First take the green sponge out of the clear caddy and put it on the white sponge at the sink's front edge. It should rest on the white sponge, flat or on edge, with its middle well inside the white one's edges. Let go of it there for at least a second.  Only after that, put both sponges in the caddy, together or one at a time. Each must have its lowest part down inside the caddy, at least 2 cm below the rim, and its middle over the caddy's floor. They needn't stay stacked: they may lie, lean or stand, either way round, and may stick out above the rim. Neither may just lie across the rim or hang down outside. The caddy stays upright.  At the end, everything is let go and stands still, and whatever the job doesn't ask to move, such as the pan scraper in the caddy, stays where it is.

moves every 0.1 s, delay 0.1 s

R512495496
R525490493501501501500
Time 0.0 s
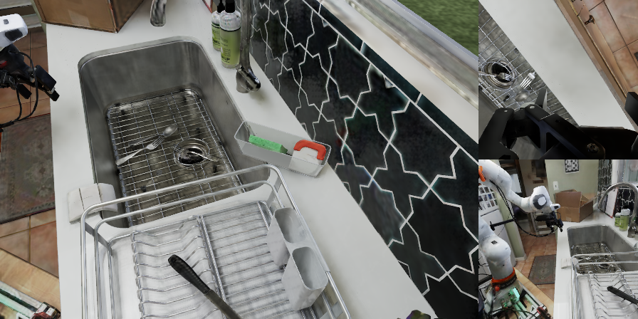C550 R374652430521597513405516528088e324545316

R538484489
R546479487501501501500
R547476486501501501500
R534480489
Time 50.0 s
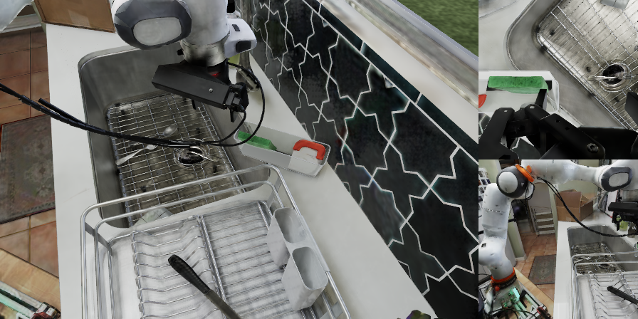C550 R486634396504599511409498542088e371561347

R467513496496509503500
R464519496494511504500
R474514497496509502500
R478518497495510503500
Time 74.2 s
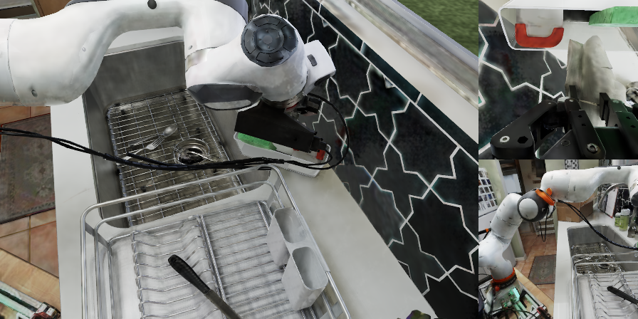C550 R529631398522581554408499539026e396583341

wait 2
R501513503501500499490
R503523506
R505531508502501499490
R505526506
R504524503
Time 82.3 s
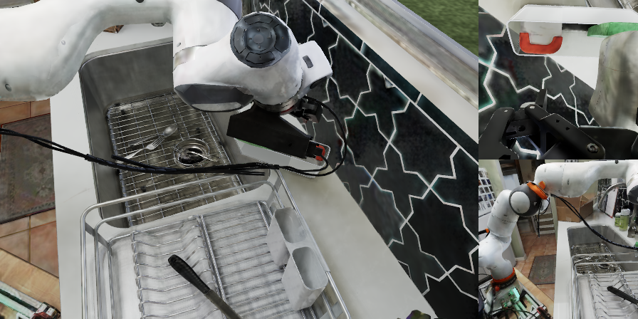C550 R526628391522582553408499540088e392577338

hold
hold
hold
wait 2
R503500504500500500486
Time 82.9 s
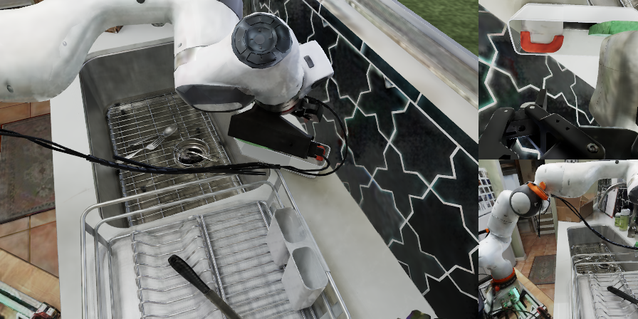C550 R526628391522581554408499540088e393577338

R505502507500501500486
R508504509499501500474
R508506510499501500484
R508507509499501500486
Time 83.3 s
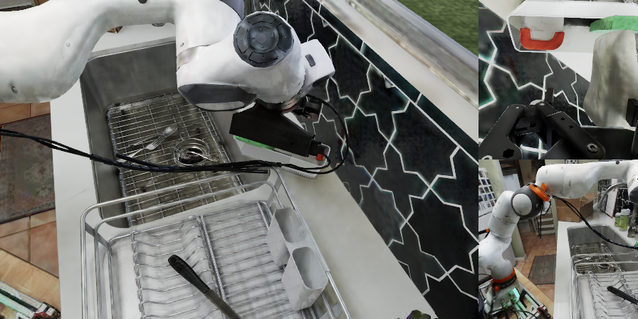C550 R527628393523581554408499540070e394579338

R507507508498501500482
R507507508498501500488
R507507507498501499490
R506507507
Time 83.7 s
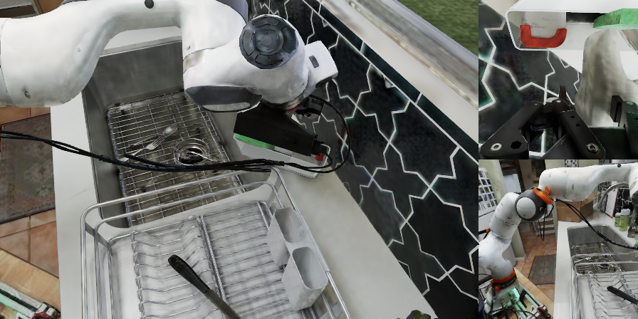C550 R529629395523581554409498541047e396582339

R505505505
R504503503
R503502502
R502501501
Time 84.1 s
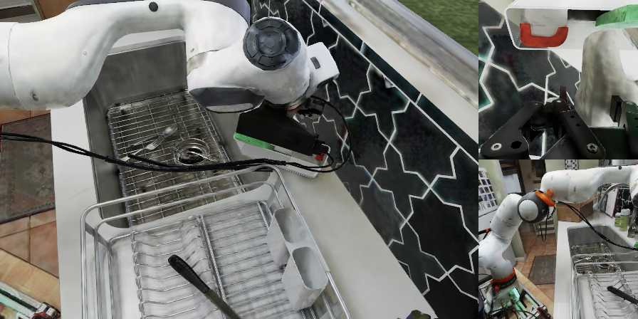C550 R530631396523581554409498541047e397584340

hold
hold
R501502500
R501502500
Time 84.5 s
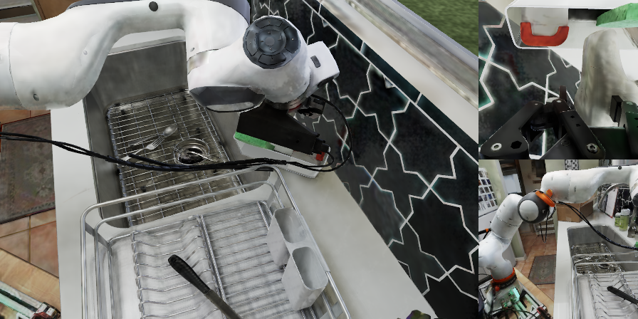C550 R530631397523581554409499541047e397584340

hold
hold
hold
hold
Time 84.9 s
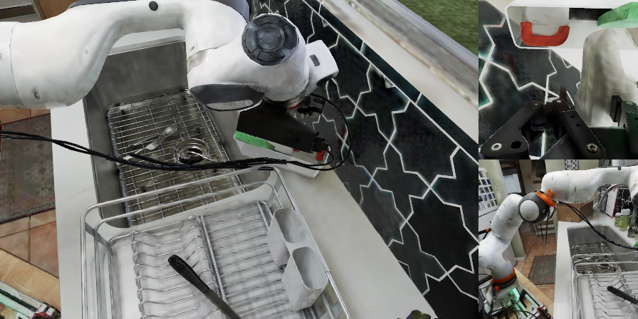C550 R531631397524581553409500541047e397584340

hold
hold
hold
hold
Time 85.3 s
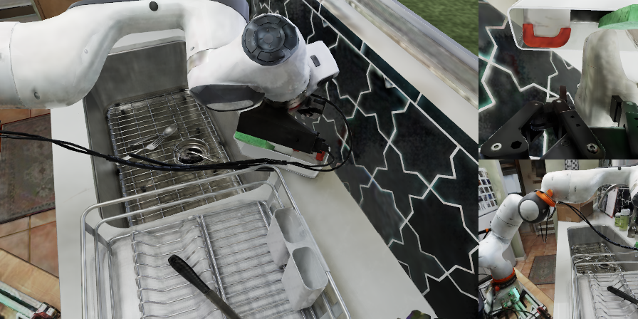C550 R531631397524582553409500542047e397584340

R497497502500500501485
R494494503500500501485
R492487503500500500474
R490480503500500500485
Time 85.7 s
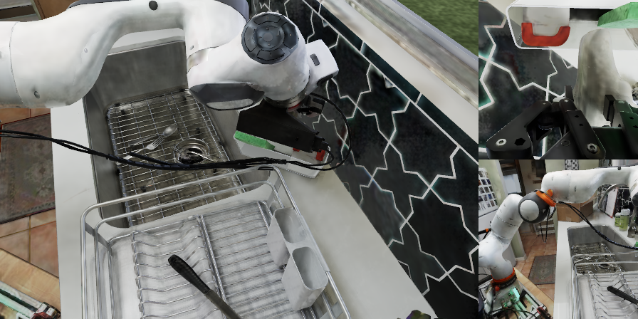C550 R531631397524582553409500542033e397584341

R488468498500500501488
R486458494500500501495
R468455489496502505500
R451455486493505509500
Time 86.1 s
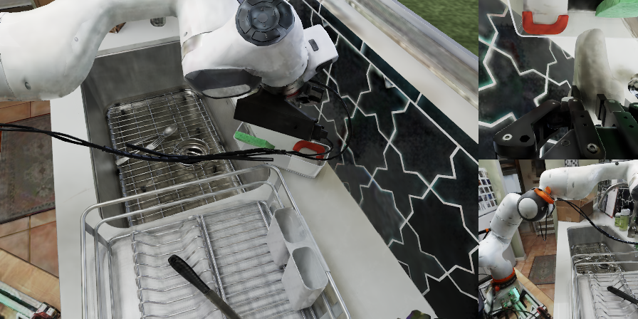C550 R530623398525581552410501543019e395581341

R440470488491507511500
R433485490491508512500
R429499491491509513500
R441507491493506512500
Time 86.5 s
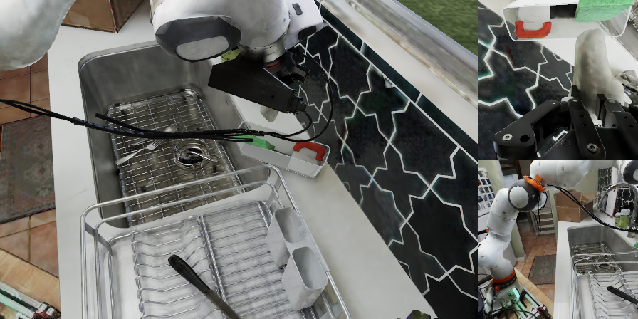C550 R519613396524587543413499550019e387572341

R440511489494506511500
R439514488494506511500
R435515488493507511500
R443511491494505509500
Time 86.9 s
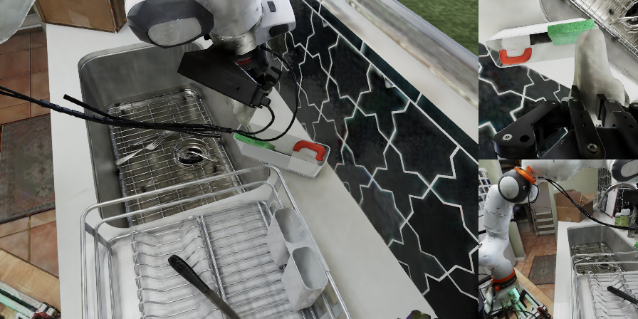C550 R507615395519592535418495557019e378564342

R442511492494505509500
R440512491494506509500
R436515490494507510500
R445513491495505508500
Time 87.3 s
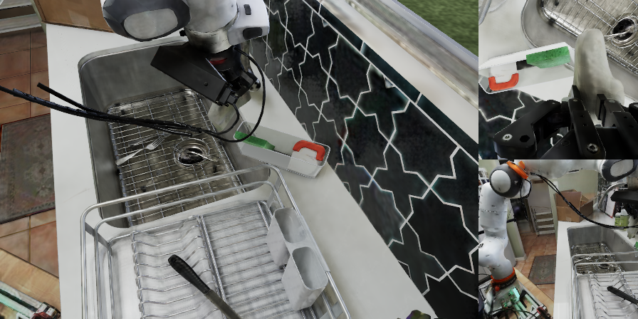C550 R495618394514595527422493563019e371559341

R443513491495505508500
R441513491494505509500
R436515490494506510500
R445512492495504508500
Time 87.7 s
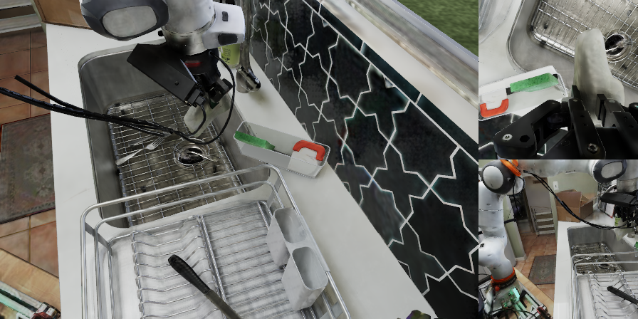C550 R484622393509597521427492568019e364555340

R443512491495505508500
R441513491494505508500
R436514490493506509500
R445511492495504508500
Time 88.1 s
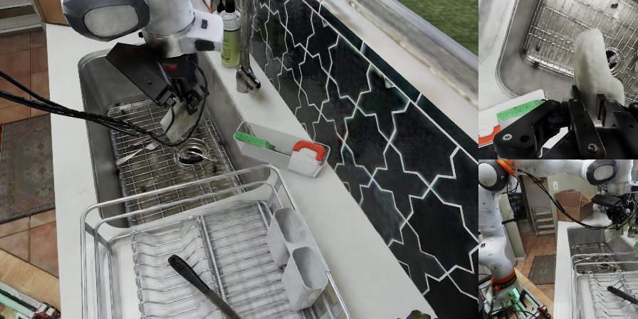C550 R472626392503599515432491573019e358552338

R443511492495505508500
R441512492494505508500
R437514491493506509500
R445511493494504507500
